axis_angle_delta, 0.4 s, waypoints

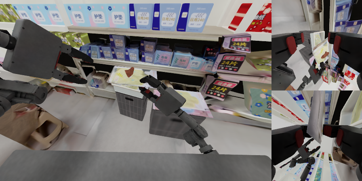R 637 -21 681, 65 71 28, 19 20 -96, 2. L 616 313 752, 64 -27 -72, 64 -32 70, 106. Base. Camera 133 3 1046, 73 2 -68, 2 -100 0

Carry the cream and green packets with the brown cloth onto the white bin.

right position: 0.0 1.3 -1.5; rotation: 0.04 -0.01 -1.00 3.3; gripper: 0.0
left position: 0.0 0.1 0.0; rotation: -0.37 0.32 0.87 0.1
base: 0.0 0.0 0.0
